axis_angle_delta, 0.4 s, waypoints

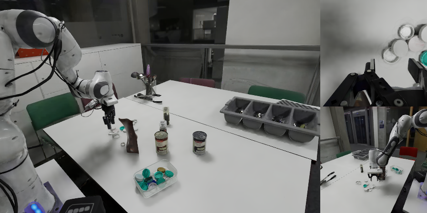R 486 208 100, -1 3 -100, 80 60 1, 57. Camera 30 -659 636, 66 63 -42, 67 -74 -6

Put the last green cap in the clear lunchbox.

position: 9.6 4.4 -3.2; rotation: -0.24 -0.08 -0.97 6.8; gripper: 5.6
